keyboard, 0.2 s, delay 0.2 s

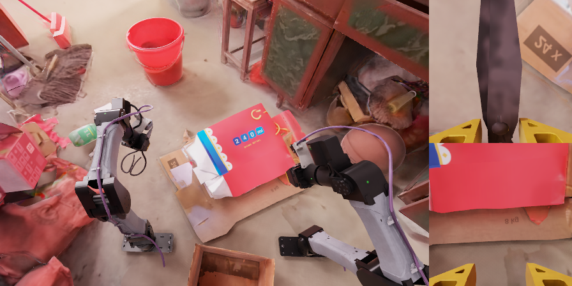R 248 648 291, -20 86 46, 93 1 38, 29. L -312 754 460, 8 98 20, 93 0 -35, 20. Camera 966, -2 85 53, 100 2 0

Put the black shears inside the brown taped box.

R> d6 w3 e2 L> s1 x20
